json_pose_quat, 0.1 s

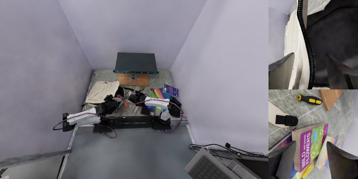R 241 -86 146, 80 -3 -59, 53 -40 74, 56. L 193 224 198, 94 2 -33, -23 -65 -72, 56. Camera -180 12 975, 51 -3 -86, -2 -100 3
{"right": {"position": [0.241, -0.086, 0.146], "rotation": [0.259, 0.752, 0.481, 0.369], "gripper": 0.056}, "left": {"position": [0.193, 0.224, 0.198], "rotation": [0.251, -0.743, 0.333, -0.523], "gripper": 0.056}}

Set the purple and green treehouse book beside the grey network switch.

{"right": {"position": [0.224, -0.134, 0.131], "rotation": [0.399, 0.747, 0.433, 0.309]}, "left": {"position": [0.195, 0.215, 0.187], "rotation": [0.200, -0.754, 0.343, -0.523], "gripper": 0.055}}
